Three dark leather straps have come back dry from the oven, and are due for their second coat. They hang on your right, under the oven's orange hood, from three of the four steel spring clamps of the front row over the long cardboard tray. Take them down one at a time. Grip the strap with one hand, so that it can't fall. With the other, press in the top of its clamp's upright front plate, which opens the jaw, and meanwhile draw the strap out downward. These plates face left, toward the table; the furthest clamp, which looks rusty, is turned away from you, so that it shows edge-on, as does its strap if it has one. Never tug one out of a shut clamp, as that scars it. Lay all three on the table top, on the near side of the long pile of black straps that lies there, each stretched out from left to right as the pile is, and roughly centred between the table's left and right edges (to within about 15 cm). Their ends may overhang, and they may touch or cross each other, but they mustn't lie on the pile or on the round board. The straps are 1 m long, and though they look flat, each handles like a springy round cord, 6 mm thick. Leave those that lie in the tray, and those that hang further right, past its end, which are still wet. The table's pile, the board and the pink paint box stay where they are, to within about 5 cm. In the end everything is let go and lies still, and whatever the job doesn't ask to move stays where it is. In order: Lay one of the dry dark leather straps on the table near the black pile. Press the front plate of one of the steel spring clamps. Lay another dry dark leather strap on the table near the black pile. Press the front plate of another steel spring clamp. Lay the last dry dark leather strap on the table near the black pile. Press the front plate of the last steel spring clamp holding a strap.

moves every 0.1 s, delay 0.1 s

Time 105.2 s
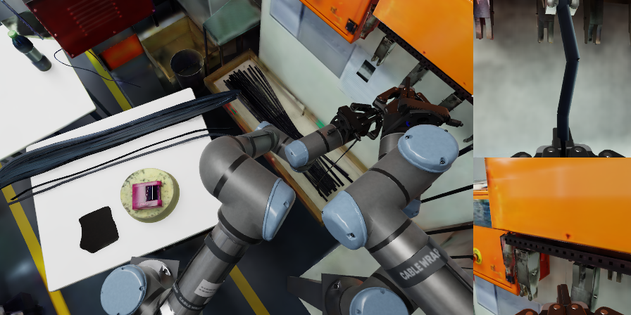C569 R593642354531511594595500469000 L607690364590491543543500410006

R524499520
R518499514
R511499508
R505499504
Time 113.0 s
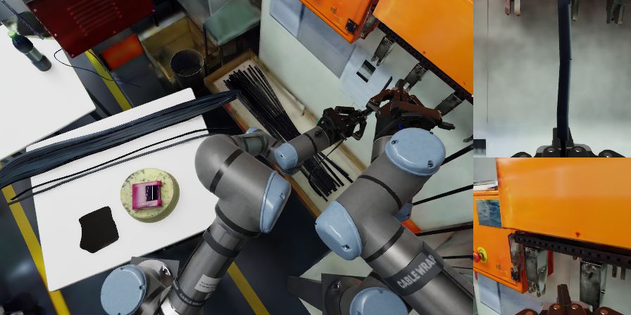C569 R589641352531511594595500469000 L595699370586499550550494414006

L378504558471475508494
L357511548467471508494
L382511535473476506494
L362517523469472506494
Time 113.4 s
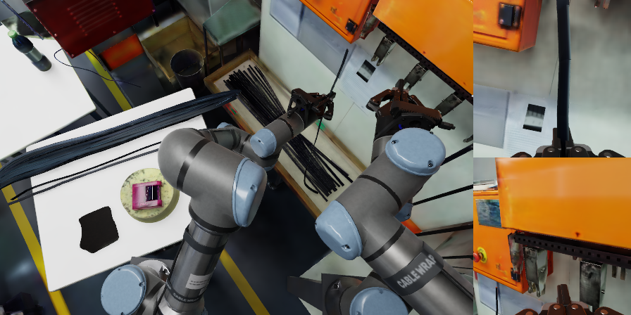C569 R589641352531511594595500468000 L567700385574518565567478429006

L397515512478479504494
L380521500474476504494
L371526487472474504494
L395523486477478503494
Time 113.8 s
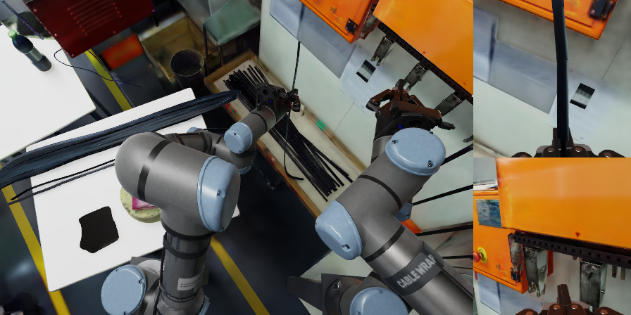C569 R589641352531511594595500468000 L538703390559536572581468450006

L394526477477478503494
L406525472479480502494
L423522474483483501494
L446516480488488501494
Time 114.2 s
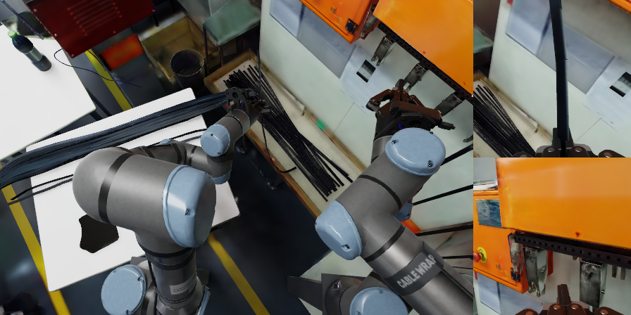C569 R589641352531511594595500468000 L512709385544552573589462473006

L467510486493492500494
L483506492496496500494
L492503496
L496502498
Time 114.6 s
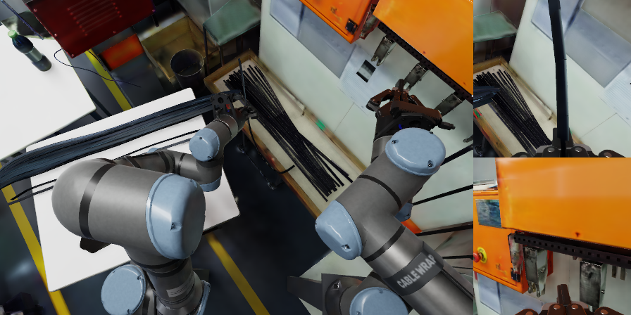C569 R589641352531511594595500468000 L502712381538558572591461483006

L498501499
hold
hold
hold
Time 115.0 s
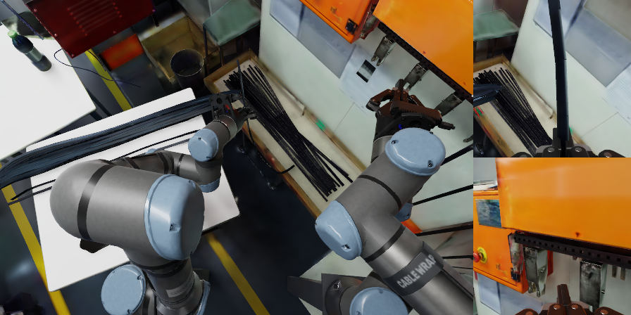C569 R589641352531511594595500468000 L501712381538558572591461484006

L490501504499497501494
L459506512496490501494
L413513519492479503494
L359521522487467504494
L375519517488471503494
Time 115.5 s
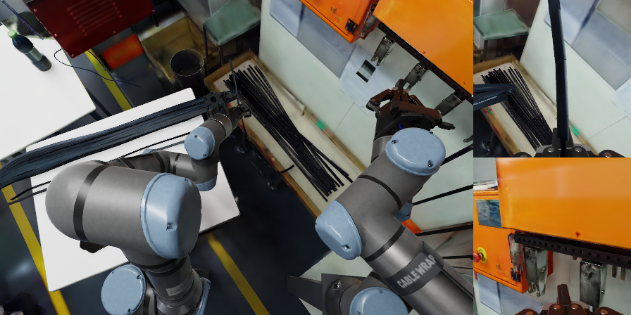C569 R589641352531511594595500468000 L496713382534560572592461489006

L339524507484462503494
L377519501488471502494
L343524486484462502494
L380518485488471502494
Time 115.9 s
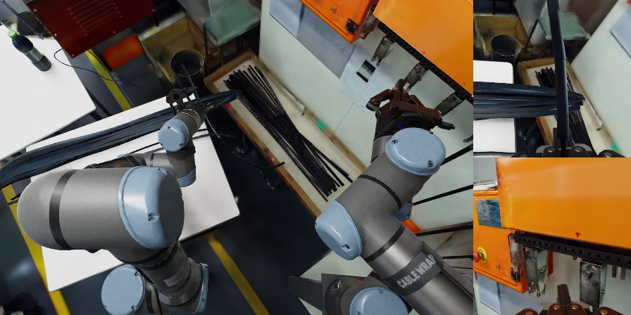C569 R589641352531511594595500468000 L458719386510570571591465522006

L348523466484462502494
L384518469488471501494
L360522448484463501494
L395517457488472500494
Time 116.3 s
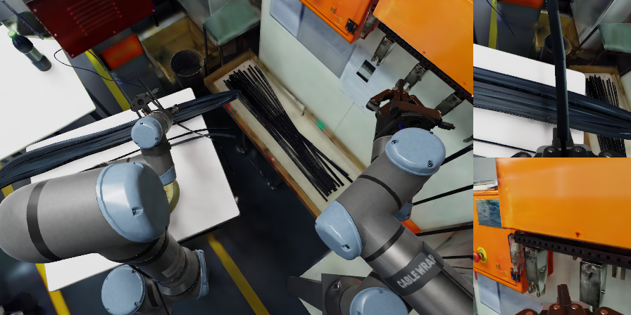C569 R589641352531511594595500468000 L425724381490578562581470551006

L380520438485466500494
L411515450489474500494
L405516436488471500494
L412515432488471499494
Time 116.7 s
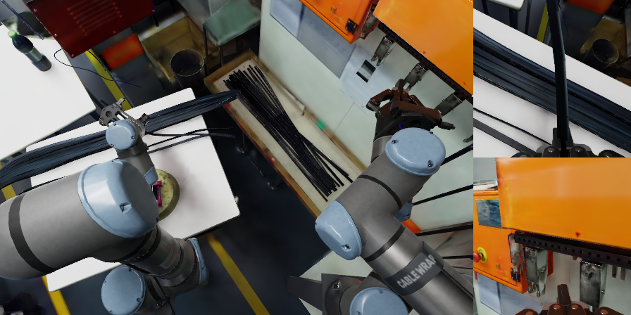C569 R589641352531511594595500468000 L398728368476584548565477572006

L426513438489475499494
L447509454492482499494
L468506471495489500494
L483503484497494500494
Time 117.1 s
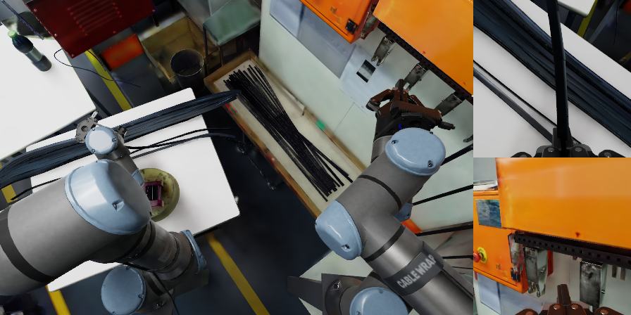C569 R589641352531511594595500468000 L380732354468588535548484586006

L492502492499497500494
L496501497
L498500499
hold
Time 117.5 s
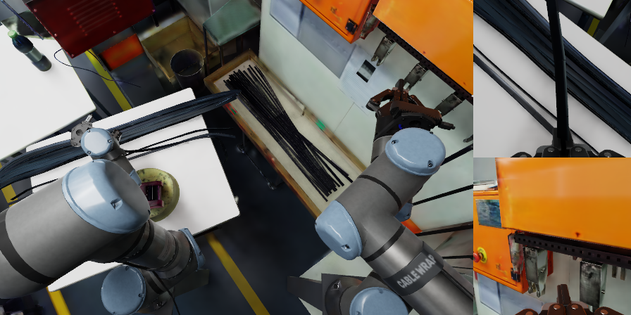C569 R589641352531511594595500468000 L377732351466588532545485588006

hold
hold
L489503500499497499494
L459513498497489496494
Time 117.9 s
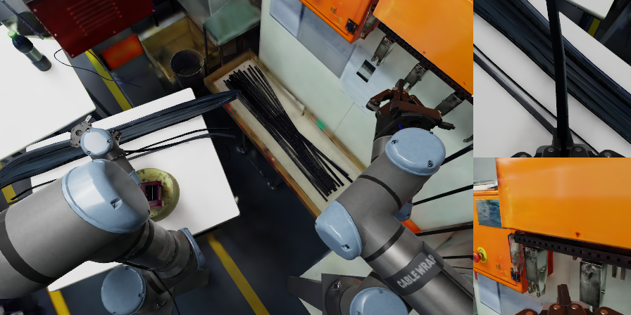C569 R589641352531511594595500468000 L377732351466588532545485588006

L415529490494477491494
L368547475491463486494
L384542476492468488494
L360555455491460484494
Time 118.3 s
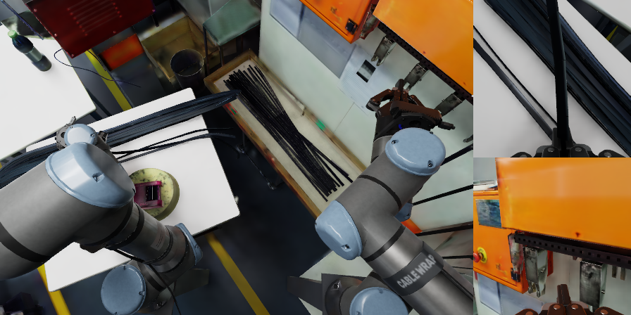C569 R589641352531511594595500468000 L360738349467592523529487595006

L396542462493470488494
L377554441492463485494
L408542452494472489494
L397551434494467487494
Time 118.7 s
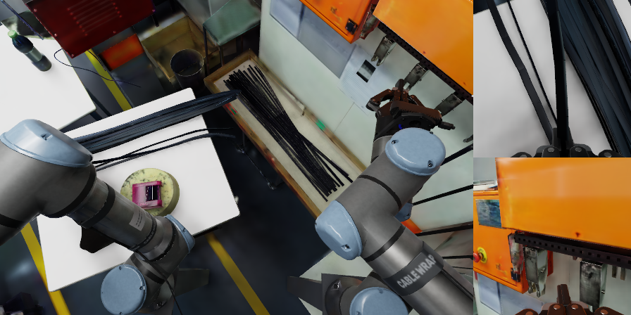C569 R589641352531511594595500468000 L331749339473596508499492600006

L424539447496475490494
L422542438496473489494
L436536444497477491494
L454527458498483493494
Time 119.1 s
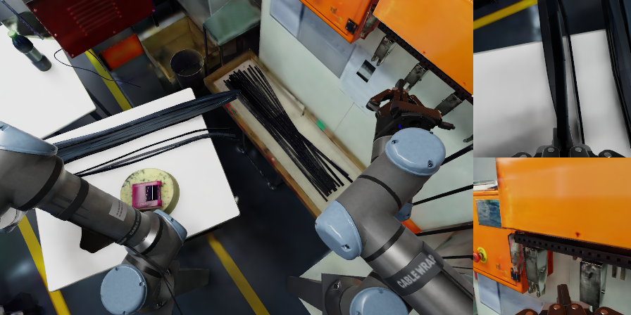C569 R589641352531511594595500468000 L310759325482598498475497597006

L471518472499489495494
L484510485499494497494
L492506493500497499494
L496503497
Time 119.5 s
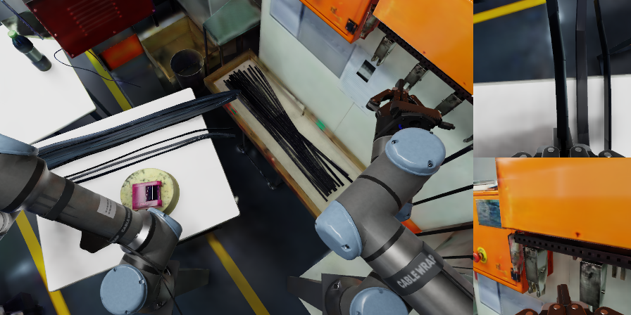C569 R589641352531511594595500468000 L301765317487599495464500593006

L498502499
hold
hold
hold
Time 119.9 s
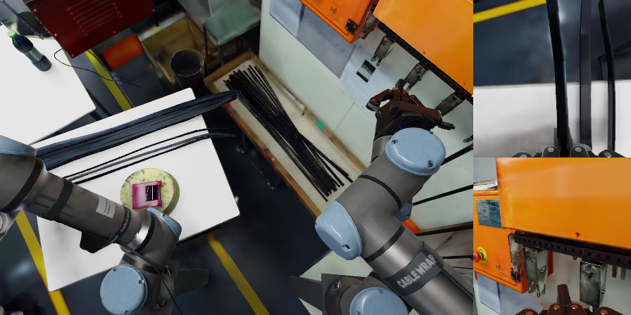C569 R589641352531511594595500468000 L300765316487599495463500593006

hold
hold
L501499501500500500539
L501499500500500500539
L501499500499500500539
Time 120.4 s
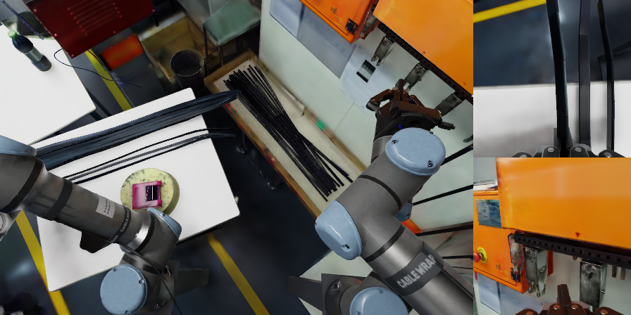C569 R589641352531511594595500468000 L300765316487599495463500593006

L501499500499500500539
L501489500499500500525
L500479500500500500510
L499460500
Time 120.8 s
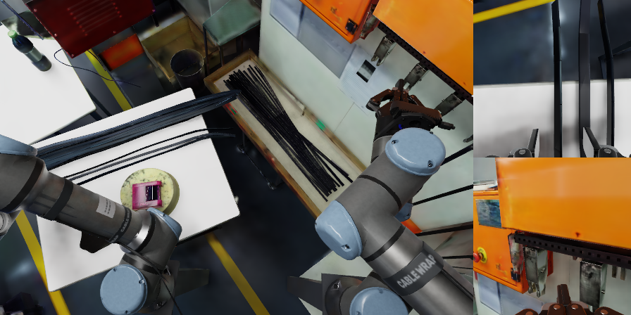C569 R589641352531511594595500468000 L300765317487599495463500593046

L499444500
L499429500
L500418500
L500419499
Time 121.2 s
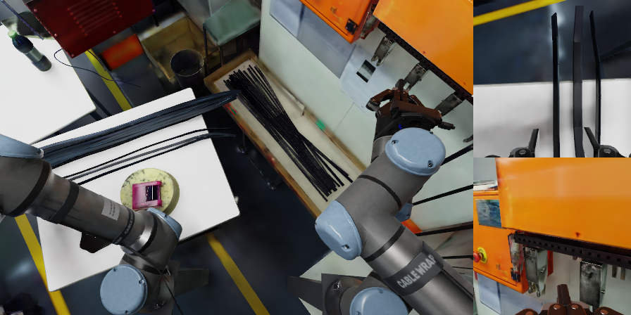C569 R589641352531511594595500468000 L300753317487599495463500593045

L500423499
L500444499
L500463499
L499480499
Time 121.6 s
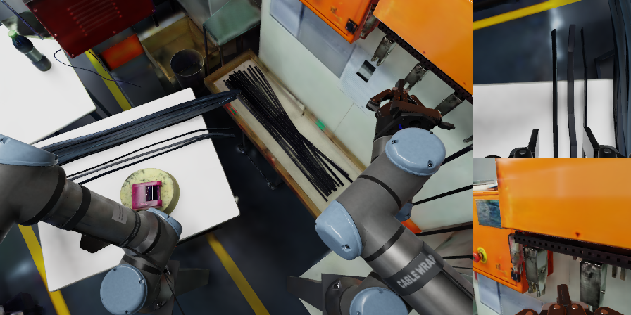C569 R589641352531511594595500468000 L300735317487599495463500593045

L499490500
L499496500
hold
L499503500
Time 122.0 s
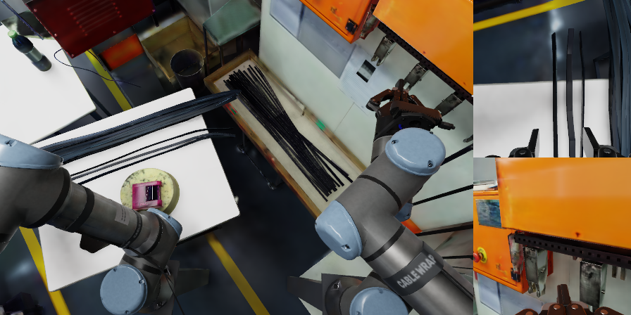C569 R589641352531511594595500468000 L300730317487599495463500593045

L500504500
L500504500
L500504500
L501504500
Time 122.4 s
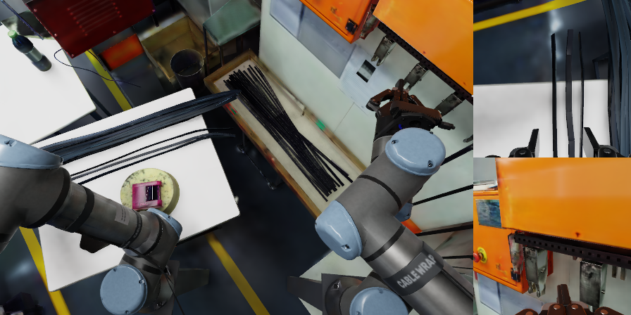C569 R589641352531511594595500468000 L300730317487599495463499593045

L501503500
hold
hold
hold
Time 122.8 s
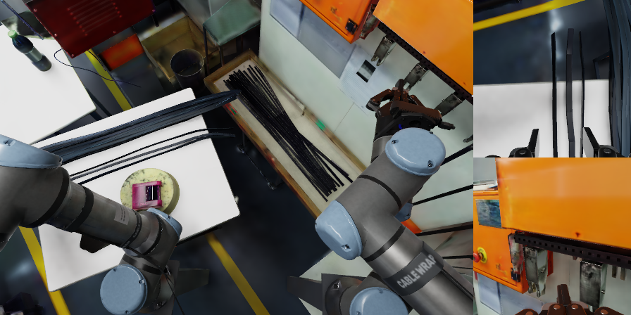C569 R589641352531511594595500468000 L300731317487599495463500593045

hold
hold
hold
hold
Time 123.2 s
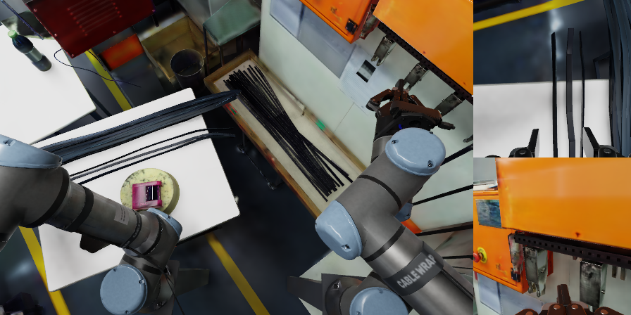C569 R589641352531511594595500468000 L300732317487599495463500593045

hold
hold
hold
hold
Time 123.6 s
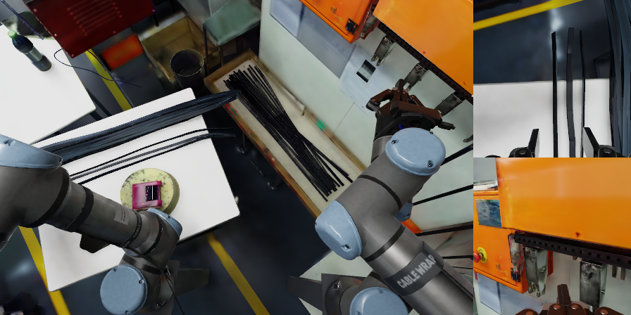C569 R589641352531511594595500468000 L300731317487599495463500593045

hold
hold
hold
hold
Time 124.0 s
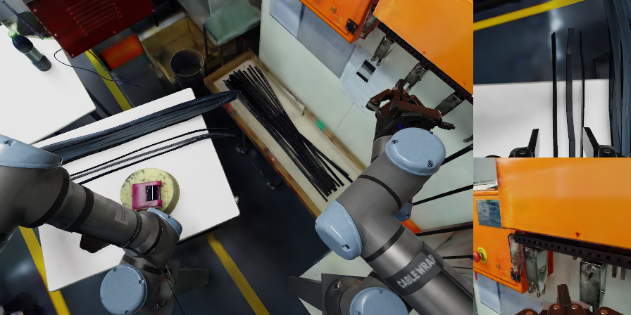C569 R589641352531511594595500468000 L300731317487599495463500593045

done
